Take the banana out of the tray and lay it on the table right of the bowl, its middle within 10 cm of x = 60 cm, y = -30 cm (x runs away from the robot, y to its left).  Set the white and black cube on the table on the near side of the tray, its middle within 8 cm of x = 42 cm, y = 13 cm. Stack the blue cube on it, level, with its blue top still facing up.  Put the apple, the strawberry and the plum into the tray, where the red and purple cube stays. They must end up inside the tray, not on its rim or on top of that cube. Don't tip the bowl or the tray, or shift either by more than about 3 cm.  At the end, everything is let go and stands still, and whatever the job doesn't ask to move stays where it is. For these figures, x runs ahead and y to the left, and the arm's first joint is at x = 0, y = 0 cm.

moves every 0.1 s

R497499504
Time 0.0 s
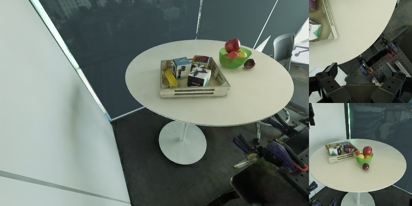C546 R605518329498600498596501471085

R489496517500497500500
R476494535500493500500
R458493557500489500500
R437496576500485499500
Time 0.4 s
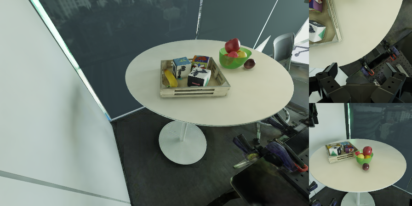C546 R600517337498600499597501476085

R414504591501482499500
R426506574501485499500
R408516577501484499500
R391528576501483499500
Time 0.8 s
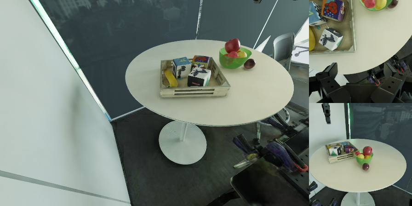C546 R582517356499600499599501489085

R410526559500486500500
R394537557500485500500
R385546550500484500500
R408539536500487500500
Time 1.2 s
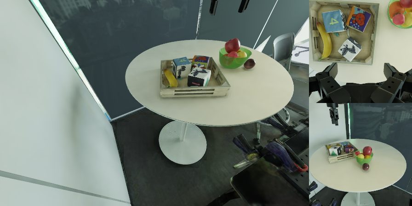C546 R557525371499600499600501502085

R404545530500487499500
R412544522500489499500
R426538516500491499500
R447529510500494500500
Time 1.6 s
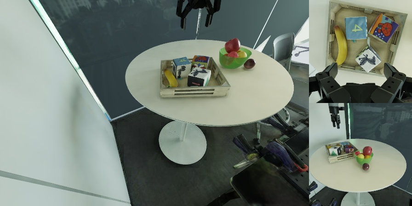C546 R536535377500600500599500511085

R467519505500496500500
R483511502
R492506501
R496504500
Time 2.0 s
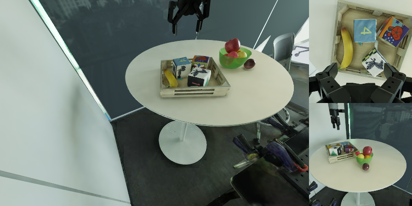C546 R530538379500600500599500514085

R498503500
R499502499
hold
hold
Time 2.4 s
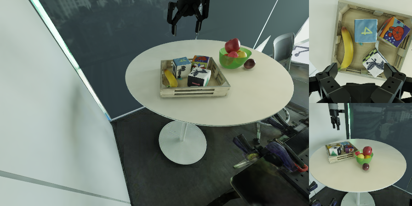C546 R530538379500600500599500514085

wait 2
R496511499
R486538497500502500500
R473573493
R464604486500504500500
R462618479500504500500
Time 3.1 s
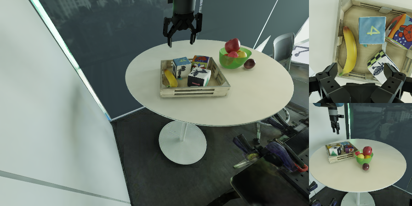C546 R524552377500600500599500512085

R471595481500504500500
R479577482500503500500
R488549487
R493529491
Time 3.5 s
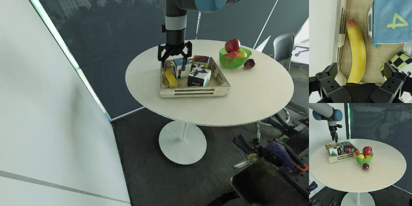C546 R518572373499600500600501510085

R497516495
R499508497
R500505498
R500503499
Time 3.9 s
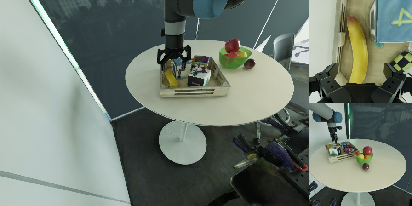C546 R518575373499600500600501510085

R500502499
hold
hold
hold
hold
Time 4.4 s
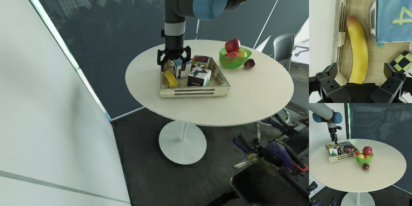C546 R518575372500600500600500509085

R500505502500498500471
R500511504500496500471
R500514505500495500471
R500518504500496500490
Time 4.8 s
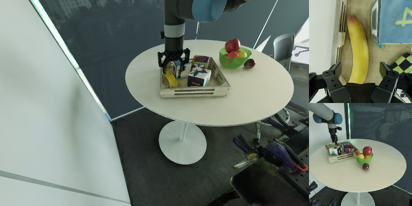C546 R517577373500600500599500512063

R501521504500497500486
R501523503
R501520502
R501521502
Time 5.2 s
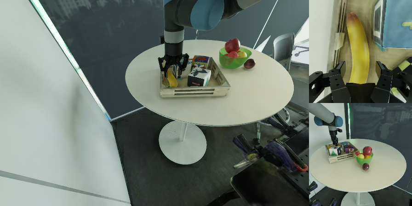C546 R517582373500600500599500514056

R501521501
R501522501
R501519501
R501516501
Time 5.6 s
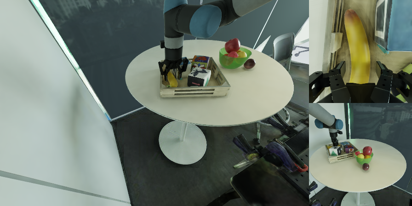C546 R517587373500600500599500514056

R501512501
R501509502
R501507502
R501504502500500500460
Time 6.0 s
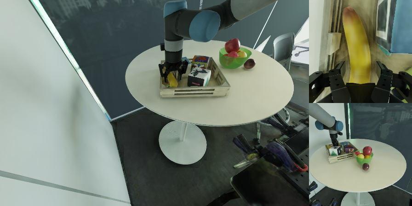C546 R517589373500600500599500514056

R501503501500500500460
R501502501500500500460
R501501501
R501501501500500500460
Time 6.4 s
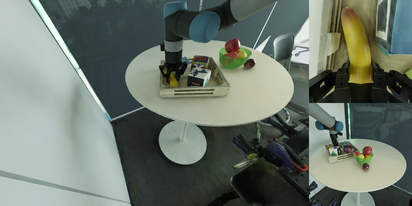C546 R517590373500600500599500514034

R501501501500500500466
R501501501500500500466
R501501501500500500467
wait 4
R501492500
R501483500
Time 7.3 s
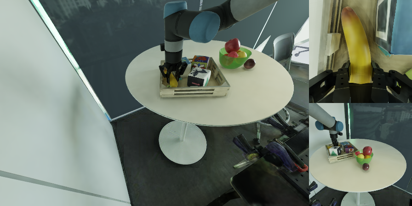C546 R517590373500600500599500514033

R501466500
R501451501
R504437504
R507427505
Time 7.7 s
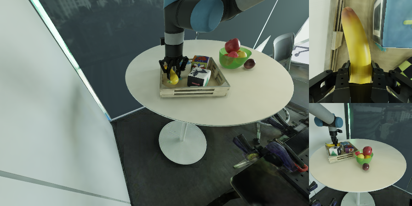C546 R518581373500600499599500514033

R522428511501498500490
R536432516501497500490
R543442518501496500490
R545450519501496500490
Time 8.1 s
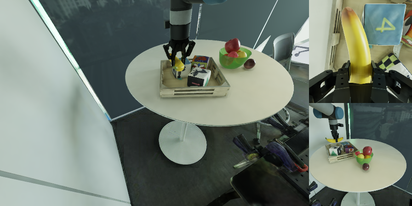C546 R525566376500600499599500516033

R539461517501496500490
R532469514501497500490
R522479509
R514485506
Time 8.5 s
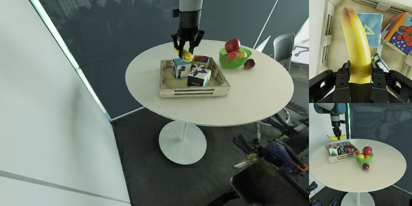C546 R532559379501600499598500518033

R508490503
R505493502
R503495501
R502495501
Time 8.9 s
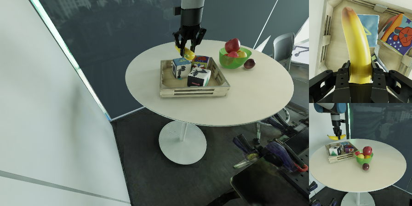C546 R534558379501600500598500519033

R501496501
R501497501
R500498501
hold
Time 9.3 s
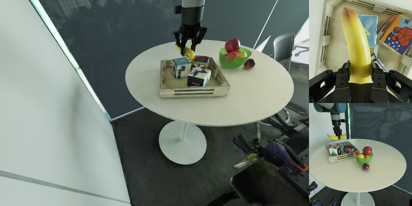C546 R534557380501600500598499519033

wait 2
R506499506
R524497522500499501490
R552493544
R587489568500497501490
R624484587500496500490
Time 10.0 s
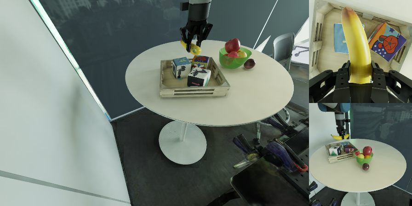C546 R545556389500600500598500520033

R606486572500497500490
R632484577500496500490
R600489555
R629487559499496500490
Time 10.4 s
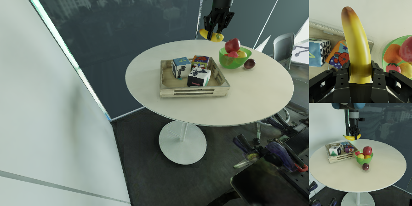C546 R573552406500600500597500523033

R600491543
R631488546499497500490
R602492533
R629489533500497500490
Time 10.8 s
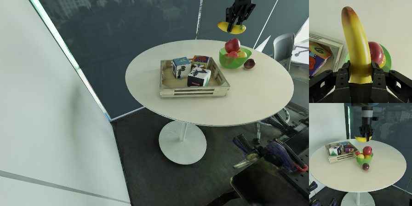C546 R601548417500600500597500525033

R600493523
R621490520500497500490
R629490515500497500490
R604492510
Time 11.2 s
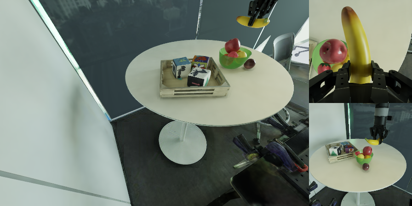C546 R629546422500600500596500528033

R599493506
R577495503
R553498501
R534500501
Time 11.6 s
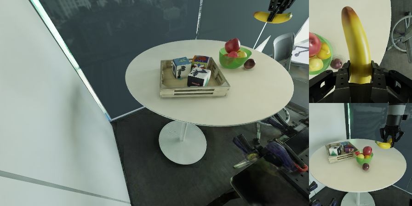C546 R649543423500600501596500529033

R518501500
R509502500
R504503500
R501503501
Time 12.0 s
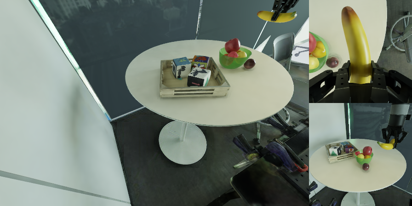C546 R652543423500600501596500529033

R500503501
R500502501
hold
hold
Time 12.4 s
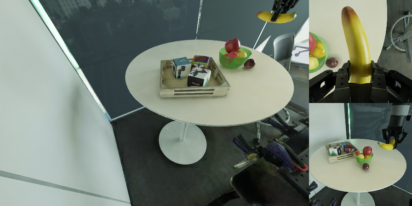C546 R652544423500600500596500529033

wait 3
R500513501500498500490
R503546504500494500490
R505588503500489500490
R506624499500485500490
R505608497499487500490
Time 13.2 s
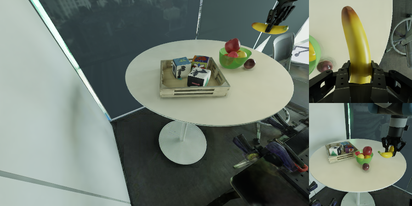C546 R653560425500600500593500536033

R503611490499487500490
R502591488499490500490
R501566489500493500490
R500543491500495500490
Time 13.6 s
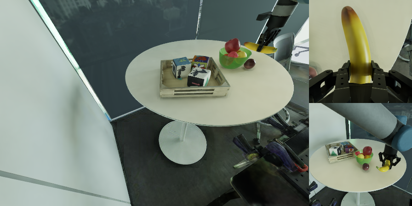C546 R654582423500600500590500544033

R500524494
R500513496
R500507497
R500505498
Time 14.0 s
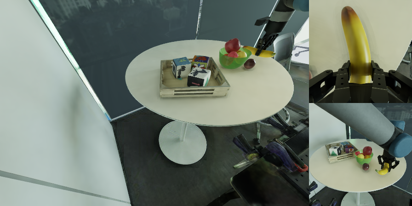C546 R654586422500600500589500546033

R500503498
R500502498
hold
hold
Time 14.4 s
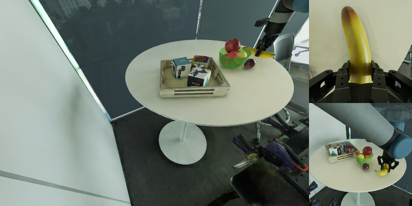C546 R654587421500600500589500546033

hold
hold
R500498501
R500498501
R500498501
R500498501
R500498501
R500498501
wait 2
R500503501
R500508501
R500510501
R500512500
R500511499
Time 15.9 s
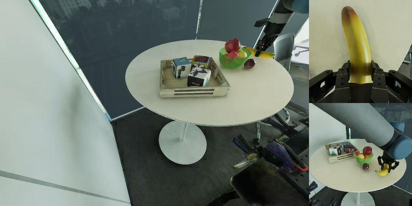C546 R654588422500600501589500546033

R499511498
R499509498499500500537
R499508498499500500537
R499507497499500500537
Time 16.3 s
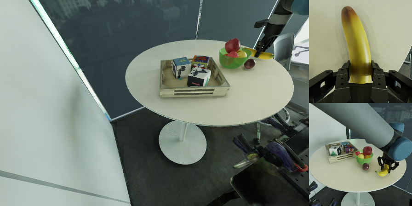C546 R654589422500600501589500546036

R499506497499500500537
R499505498499500500530
R499504498499500500515
R499503499
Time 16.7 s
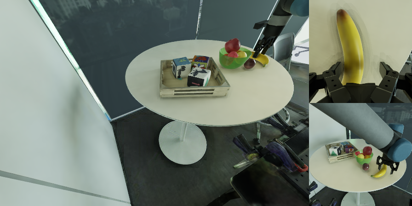C546 R654590422500600500589500546070

hold
hold
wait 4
R501489500
R501479500
